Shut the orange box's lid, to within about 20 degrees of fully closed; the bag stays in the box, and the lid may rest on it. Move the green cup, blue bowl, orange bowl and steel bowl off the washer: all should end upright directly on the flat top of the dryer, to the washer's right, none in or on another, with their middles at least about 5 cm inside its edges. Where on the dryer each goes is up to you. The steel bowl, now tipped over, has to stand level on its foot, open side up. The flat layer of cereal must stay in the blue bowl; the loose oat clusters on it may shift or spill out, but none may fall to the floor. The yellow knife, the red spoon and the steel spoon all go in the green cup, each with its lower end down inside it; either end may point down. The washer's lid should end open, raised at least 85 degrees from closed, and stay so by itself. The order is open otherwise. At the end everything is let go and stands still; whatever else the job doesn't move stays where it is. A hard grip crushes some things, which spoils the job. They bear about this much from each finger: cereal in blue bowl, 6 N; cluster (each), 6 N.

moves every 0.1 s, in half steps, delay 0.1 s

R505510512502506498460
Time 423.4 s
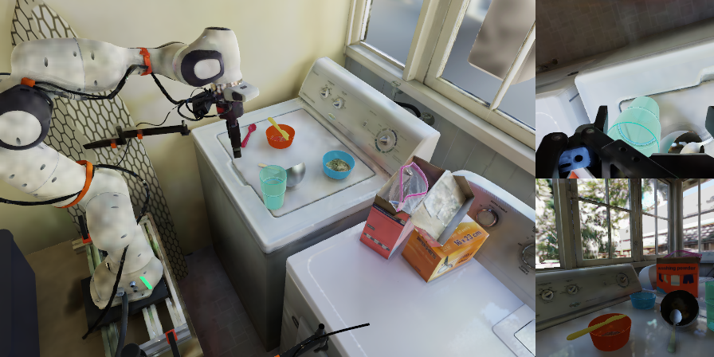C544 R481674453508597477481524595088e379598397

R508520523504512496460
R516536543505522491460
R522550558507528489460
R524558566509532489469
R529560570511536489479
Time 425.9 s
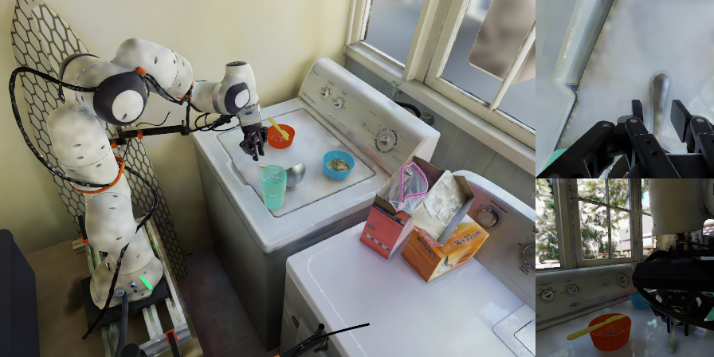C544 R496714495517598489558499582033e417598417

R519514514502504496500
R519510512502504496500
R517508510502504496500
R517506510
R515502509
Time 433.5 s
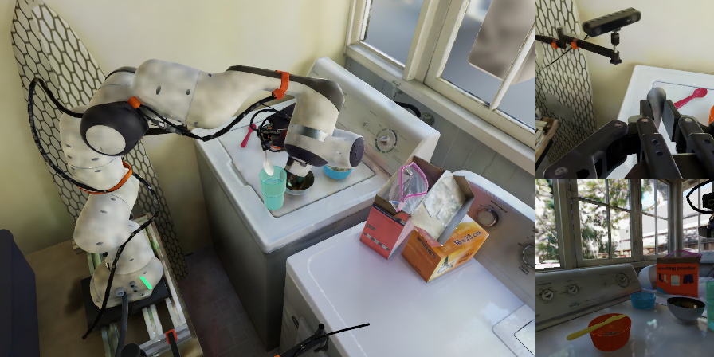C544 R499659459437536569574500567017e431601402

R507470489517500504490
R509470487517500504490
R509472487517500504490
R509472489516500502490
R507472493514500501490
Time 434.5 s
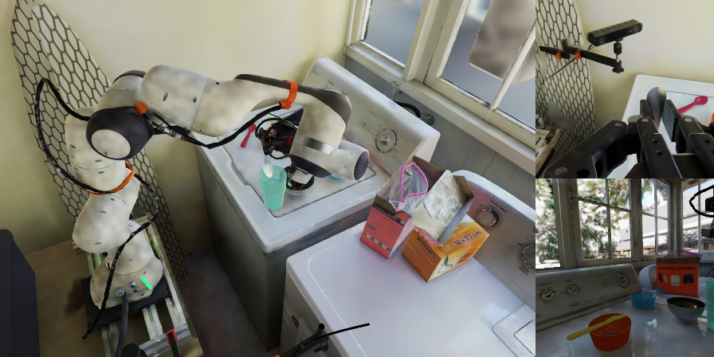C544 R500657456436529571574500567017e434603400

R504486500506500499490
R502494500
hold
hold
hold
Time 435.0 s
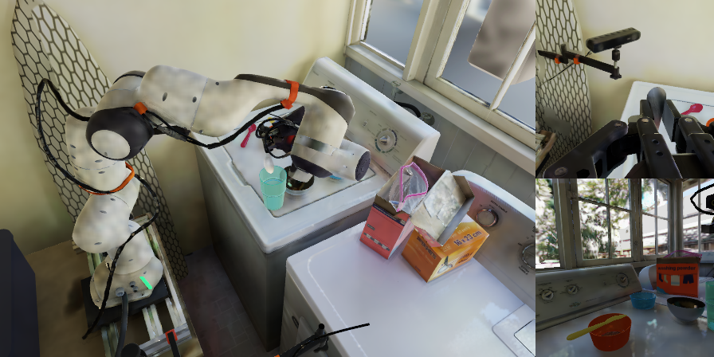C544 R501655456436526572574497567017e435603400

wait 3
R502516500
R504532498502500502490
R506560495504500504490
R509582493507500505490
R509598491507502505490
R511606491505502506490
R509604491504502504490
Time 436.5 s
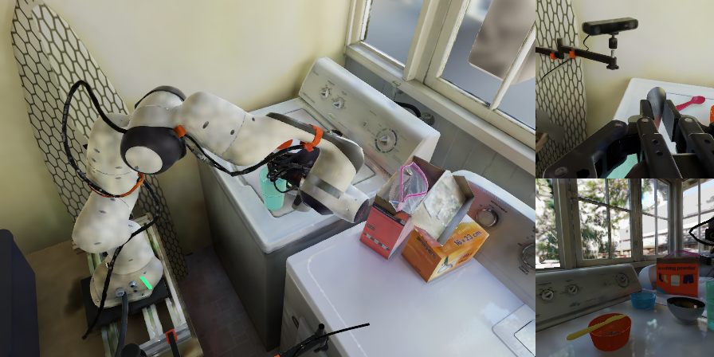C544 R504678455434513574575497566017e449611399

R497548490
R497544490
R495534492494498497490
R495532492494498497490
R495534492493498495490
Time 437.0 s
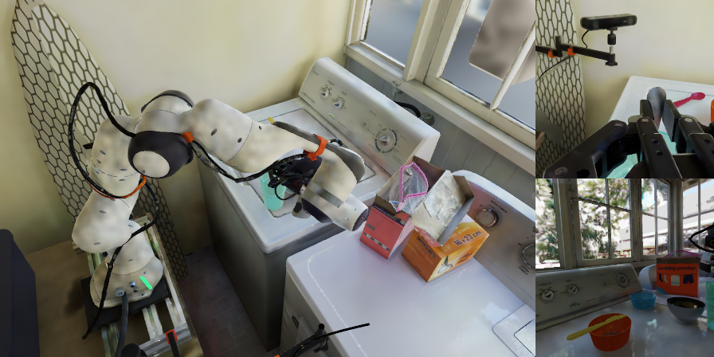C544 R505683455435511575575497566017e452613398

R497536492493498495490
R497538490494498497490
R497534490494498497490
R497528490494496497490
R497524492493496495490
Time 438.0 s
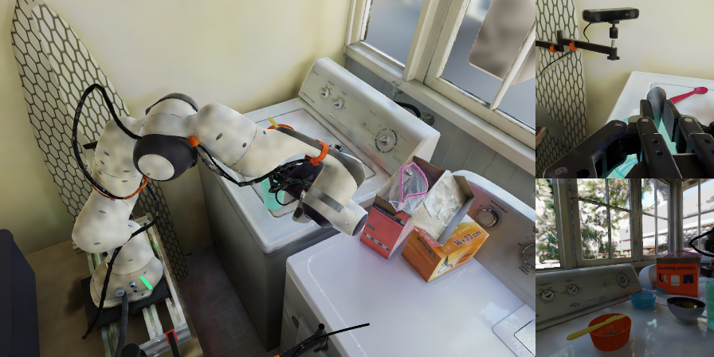C544 R505687454434512574575497567017e453615398

R496504500
R496500502
R496498502
R496496502
R496496500
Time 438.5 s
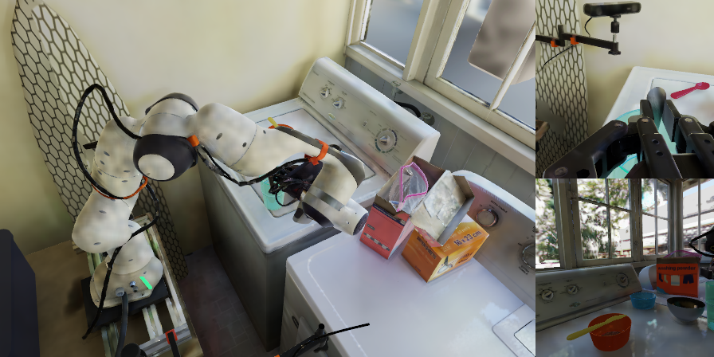C544 R505688453434514574574497567017e453615398

R496498500
hold
hold
hold
hold
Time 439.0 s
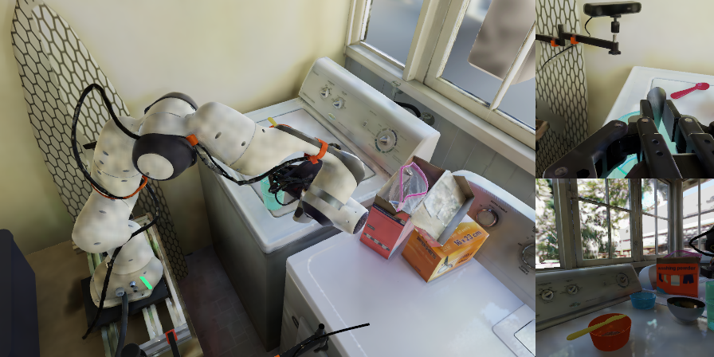C544 R505688453434514574574496567017e453614398

hold
hold
hold
hold
R502498500500500500514
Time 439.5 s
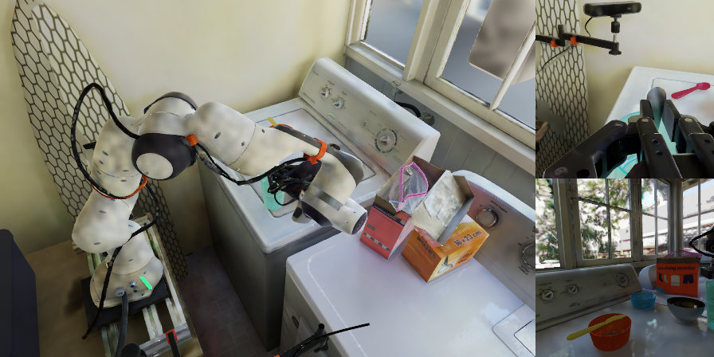C544 R504688454434514574574497567017e453614398

R502498500500500500513
R502498500500500500513
R504498498500500500505
R513492487
R524484476
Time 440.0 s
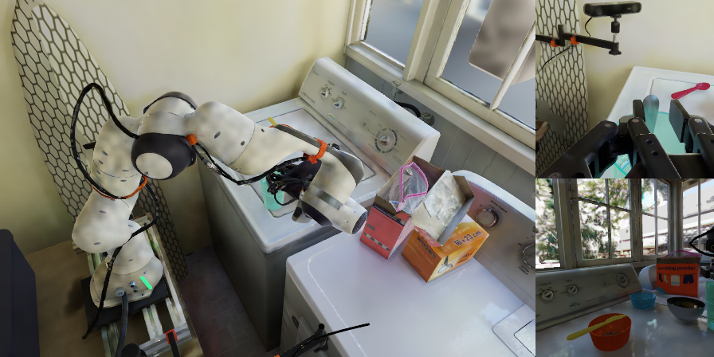C544 R505688453434514574574496567030e453614398

R538460458
R549438445
R542436478492498499500
R532446517482498496500
R516466559473498493507
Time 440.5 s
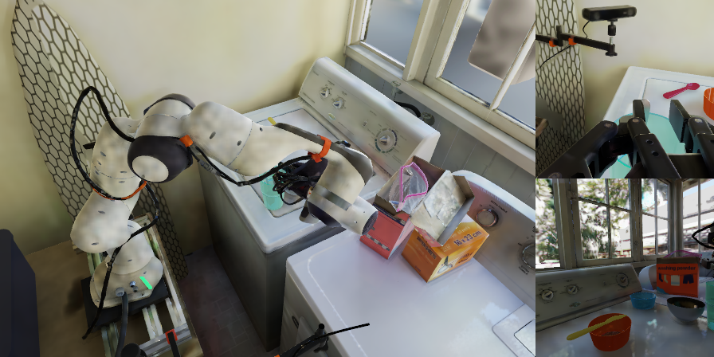C544 R510681448436517575576495565030e452614397

R503480588469498489507
R498494601466500485507
R492504599464500483500
R489510594464502483500
R488514588466504485500
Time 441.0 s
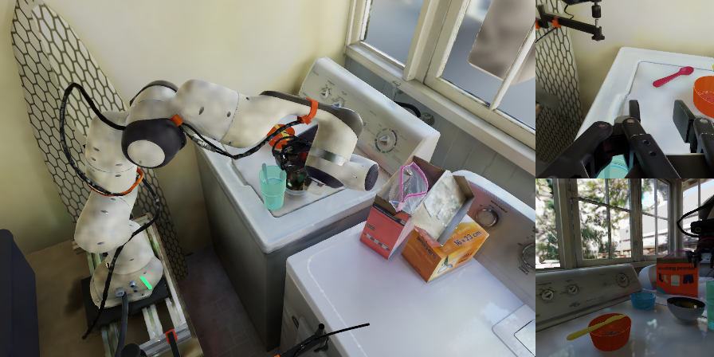C544 R512677464439537570575499566037e446609403

R490520585466506485500
R490524583466508485500
R490528583466508483500
R490528585468508483500
R490530585468508483500
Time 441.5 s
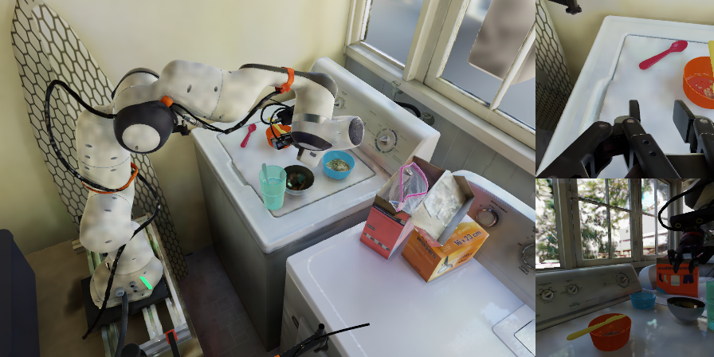C544 R512681482447557562577503563037e438605409

R490530583468510483500
R492532583468510483500
R492534583468510483500
R494534583468510485500
R494534583468510485500
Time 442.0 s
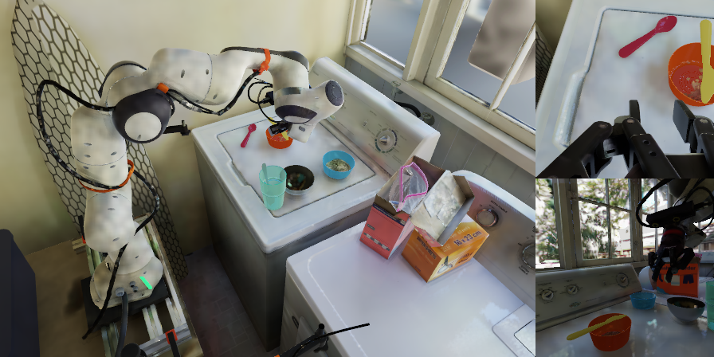C544 R511686499459575552581504559037e434603414

R496534585468510485500
R498534587470508483500
R503534590470508483500
R507536594470510485500
R511540597470510485500
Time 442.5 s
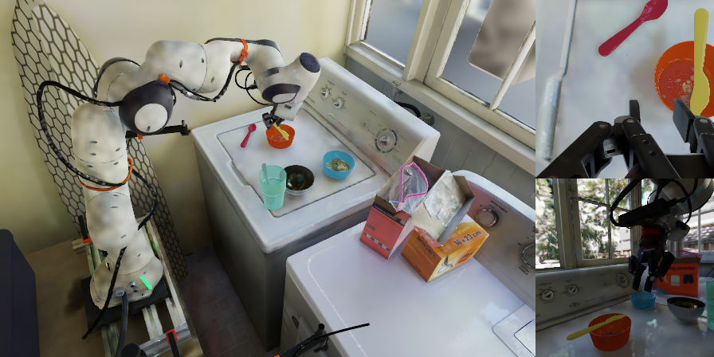C544 R508690514472589537584503555037e432604420

R514542599470510485500
R514544601470510485500
R514544603470510485500
R514544605470510485500
R516544603470510485500
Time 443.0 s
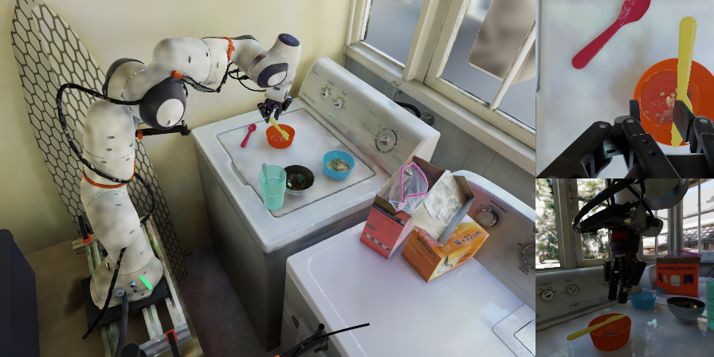C544 R507695530486597521586501550037e435609430

R515538575477510492500
R516536563479510494500
R517534551479508494500
R517530547479508494500
R510528543482506496500
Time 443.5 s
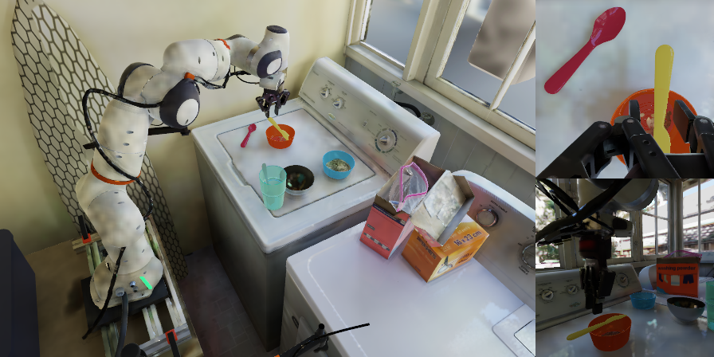C544 R508699543496599510588499547037e438616441

R508532537484506498500
R507536527486506499500
R508538519488506499500
R505536514488504499500
R503534512488504499500
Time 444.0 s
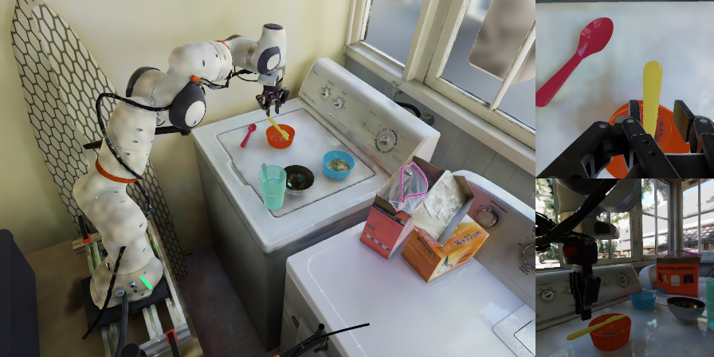C544 R509702548500600505589498546037e440622447

R501532512488504501500
R501528510490504501500
R501526508490504501500
R501526506490504501500
R500524504492502501500
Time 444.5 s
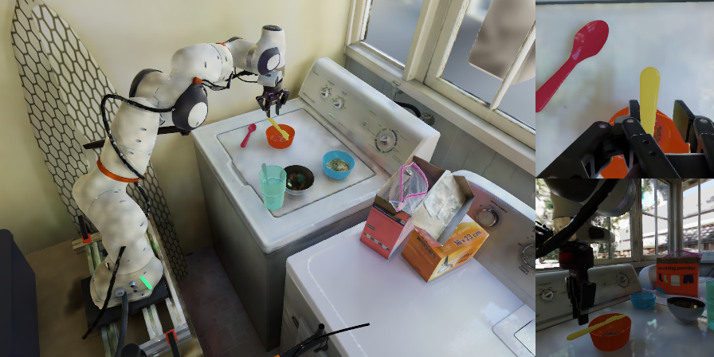C544 R509704550501600503589498545037e441624449

R500522502492502501500
R500520502492502503500
R500518502492502503500
R500518502492502503500
R498520500492502503500
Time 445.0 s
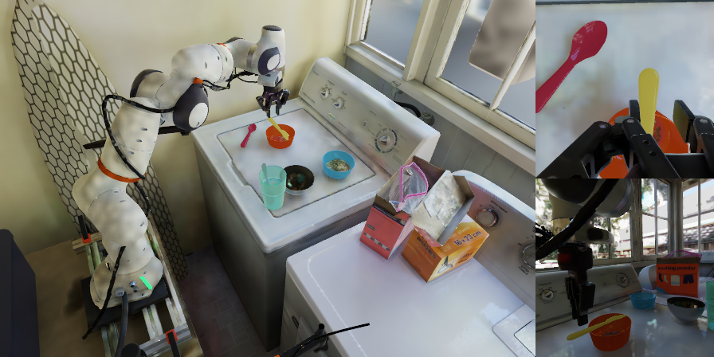C544 R509705550501600502589498545037e441625450

R498518502494502501500
R500514504
R500506502
hold
R502494498
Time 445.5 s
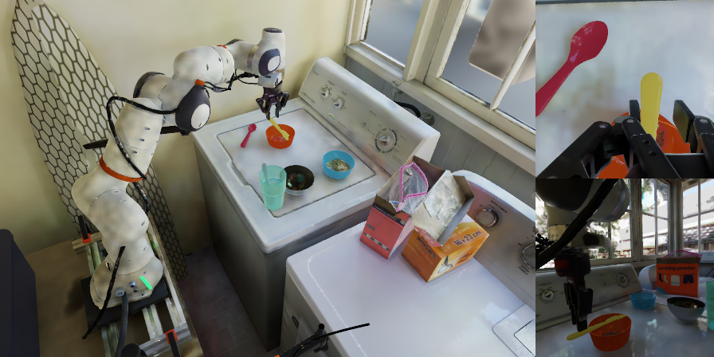C544 R509708551500600499590500544037e441628452

R502494496
R500496498
hold
R498500496
R498500496
R498500496
R498500496
R496504496
R496508496
R494520497
R492532497500498502500
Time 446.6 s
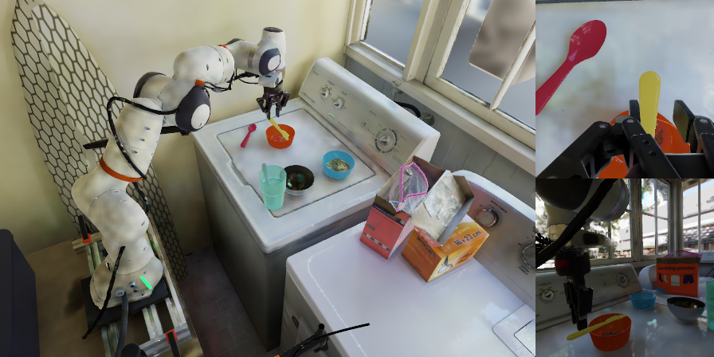C544 R509708551500600499590500544037e441628452

R492540499
R496544502
R501540506
R503534508
R505524510506500499463
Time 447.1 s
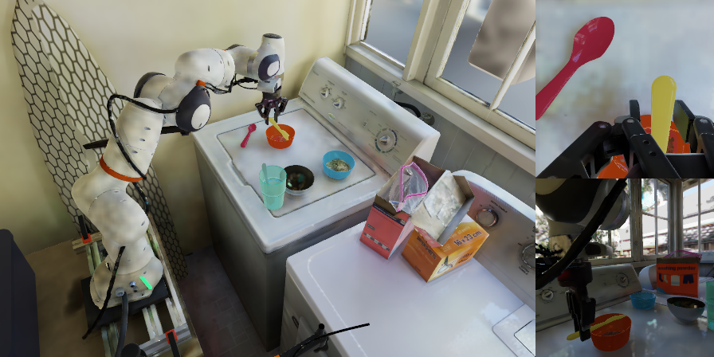C544 R507714549499600497590502545037e442628452

R505516510506500497463
R507510507506500497466
R505508508506500499476
R505508506504500500479
R505508506504500500479
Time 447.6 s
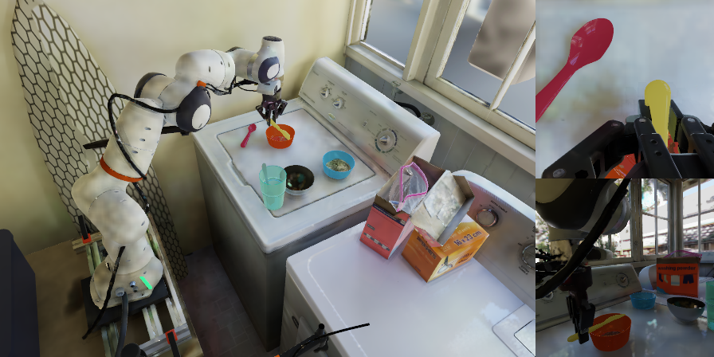C544 R507715550499600498589502545021e442628453

R502486504504500500479
R502462504
R502428480510500503490
R504398459518502504490
R505384423531504511490
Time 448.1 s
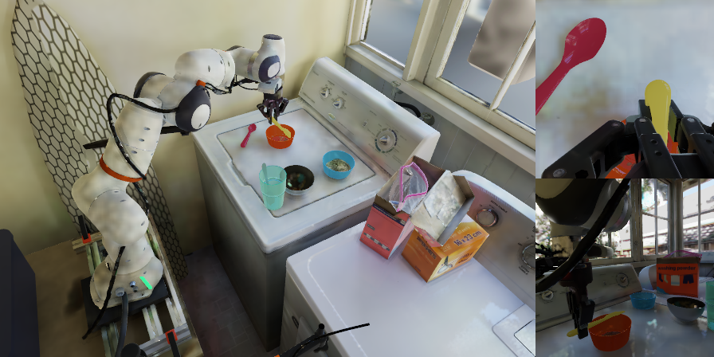C544 R510711550501600501590499544020e441626450

R500384396540504514490
R496392372546504516490
R491400362548506515490
R482404361548506515490
R479406365548506513490
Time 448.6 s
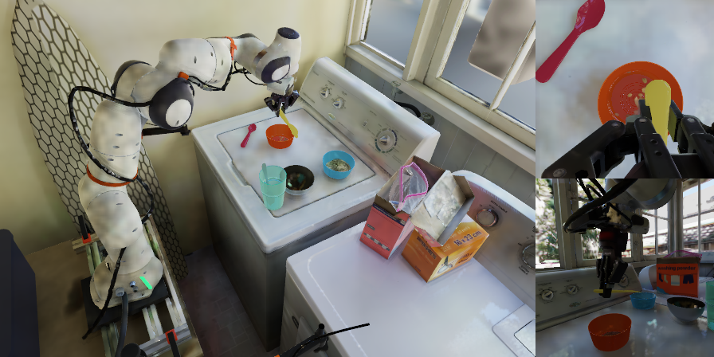C544 R516690530493595529593495538020e434609429

R477404372550506513490
R478404378549506511490
R478402380549506511490
R476398380550504513490
R472396382550502515490
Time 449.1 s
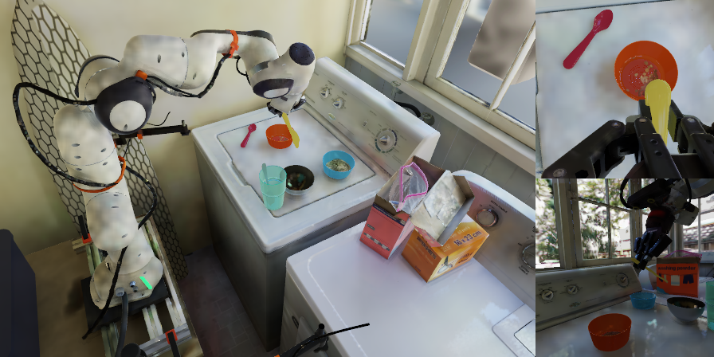C544 R517675508489584554595493531020e422599414

R471392386552502515490
R470404402548502513490
R470416417543500512490
R467430429539500510490
R465438433537498510490
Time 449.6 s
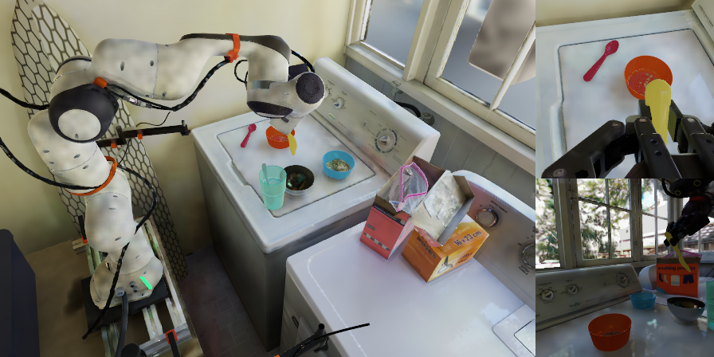C544 R516660486485565574597494524020e411596404

R465446431537498508490
R465450427537498508490
R471458451529498505490
R469464455529498505490
R470468463527498505490
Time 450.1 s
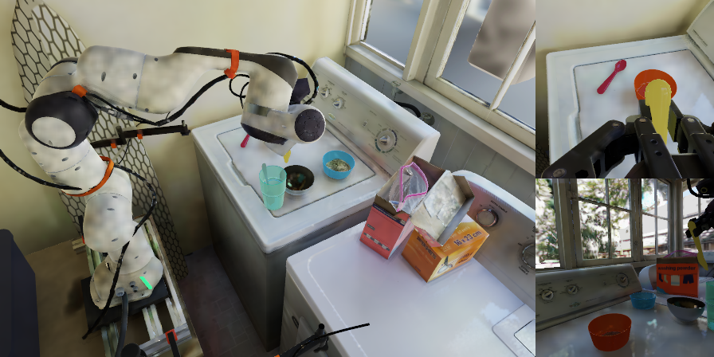C544 R512655472483551584597496522020e407596400

R470468463527498505490
R477470472522498502490
R482468476520500502490
R482468480518498500490
R482468482518498500490
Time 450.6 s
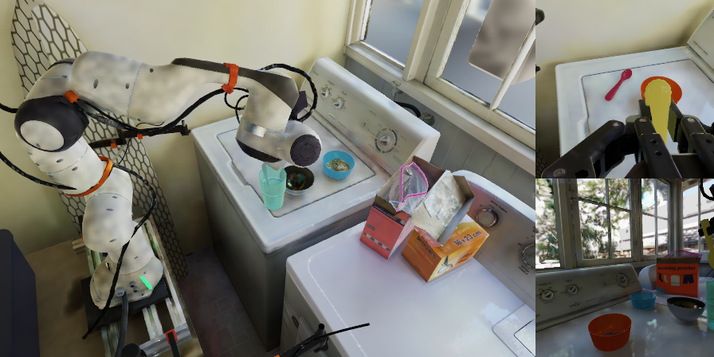C544 R508654465482543588598498521020e405595398

R484468481518498500490
R487468489516498500490
R489470489516498498490
R489470489516498498490
R489468489516498498490
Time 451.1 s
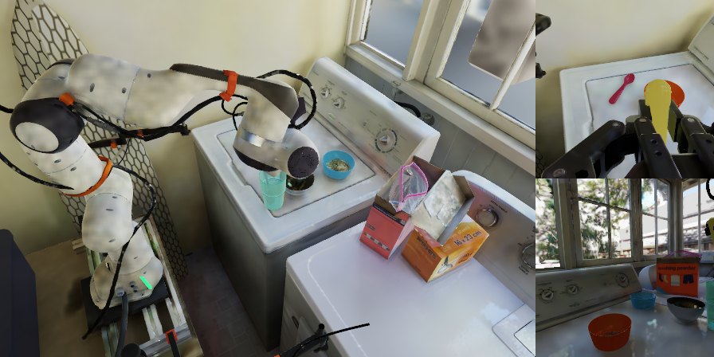C544 R507654461481539590598498521020e404595397

R489468489514498501490
R491468491514500499490
R491468495512498499490
R494468499512498499490
R494470501512498497490
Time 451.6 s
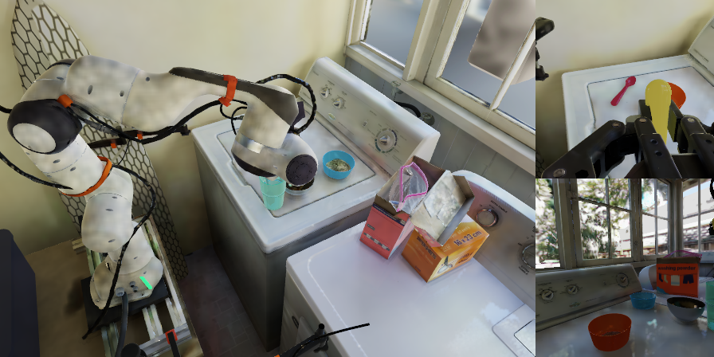C544 R506654459481537591598499521020e404595397

R496470502510498497490
R496470502510498497490
R496474500508498497490
R498482498
R500490500
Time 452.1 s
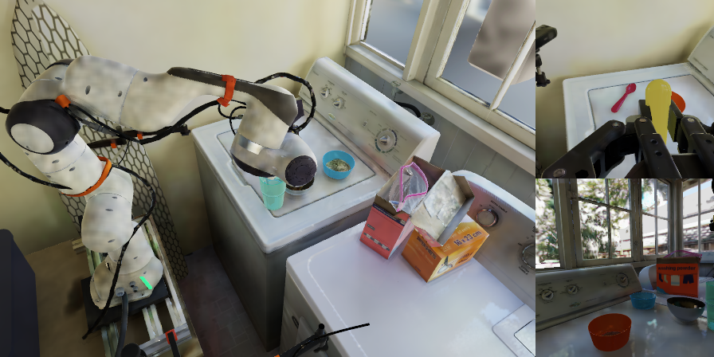C544 R505651459481533592598497521020e403595397

hold
hold
R504502502
R504502502
R504502502
R504502502
R504502502
R504502502
R504502502
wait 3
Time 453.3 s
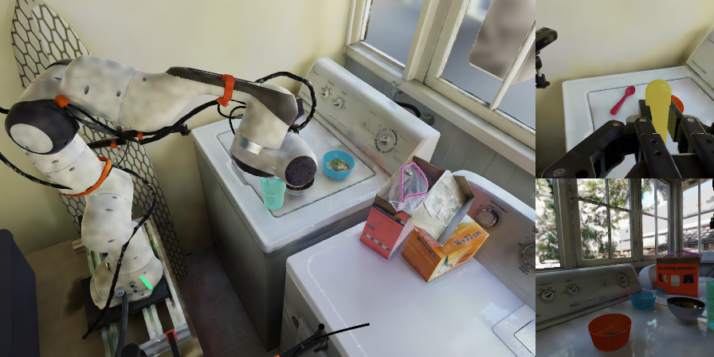C544 R505650459481532593598496521020e403595397

hold
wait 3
R498516498502500502490
R500530498
R501556494506500501490
R501576492508502501490
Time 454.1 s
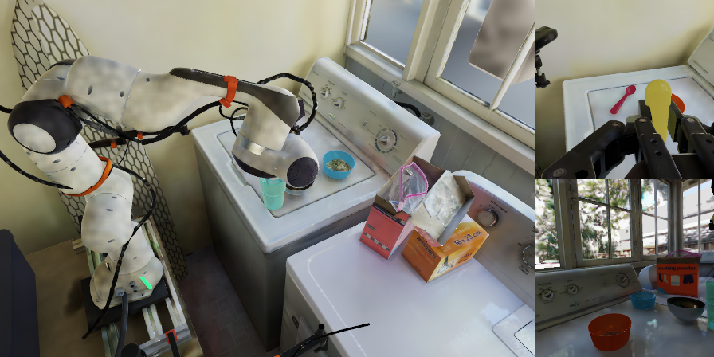C544 R506652460480532592597497522020e405596397

R503590490510502503490
R505594487512504503490
R507592485512504501490
R507590485512504501490
R505586485510504501490
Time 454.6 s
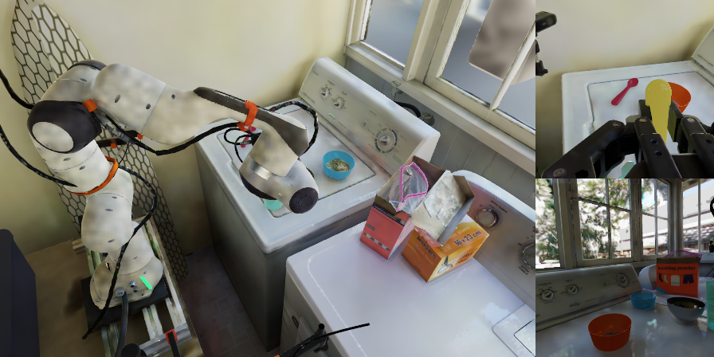C544 R506668459479527594597497523020e413596398

R503578488510504501490
R501560488508502501490
R501550488508502501490
R501540488508502501490
R501532490506504501490
